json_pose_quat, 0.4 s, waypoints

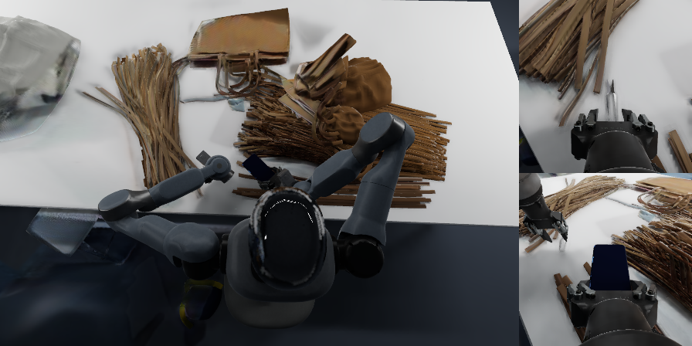R 364 40 73, 50 50 -71, 70 -71 -1, 82. L 373 289 31, 21 27 -94, 77 -64 -1, 50. Camera -22 38 1215, 33 2 -95, 1 -100 -2
{"right": {"position": [0.364, 0.040, 0.073], "rotation": [0.149, -0.855, -0.350, -0.352], "gripper": 0.082}, "left": {"position": [0.373, 0.289, 0.031], "rotation": [0.077, -0.892, -0.417, -0.154], "gripper": 0.050}}

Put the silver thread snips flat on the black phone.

{"right": {"rotation": [0.149, -0.856, -0.349, -0.352], "gripper": 0.041}, "left": {"position": [0.383, 0.295, 0.024], "rotation": [0.080, -0.884, -0.435, -0.153], "gripper": 0.042}}
